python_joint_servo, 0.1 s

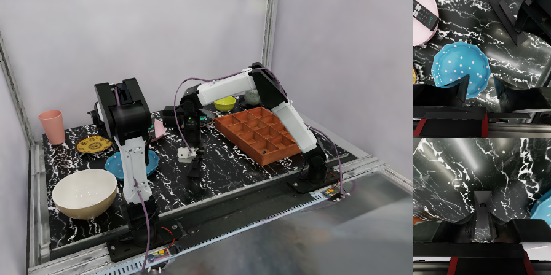R joints 56 128 106 -69 -9 -93, 244 46 44, -14 7 -99, 52 86 -2, 28. L joints 2 87 53 -38 42 63, 298 226 82, 25 -66 -71, -93 -37 2, 61. Camera -633 421 705, 78 -37 -51, -44 -90 0
right.servo_j([0.982, 2.240, 1.848, -1.205, -0.163, -1.618])
right.gripper.move(0.028)
left.servo_j([0.034, 1.519, 0.922, -0.665, 0.731, 1.100])
left.gripper.move(0.061)

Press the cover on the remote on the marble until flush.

right.servo_j([0.986, 2.223, 1.820, -1.172, -0.162, -1.596])
left.gripper.move(0.062)
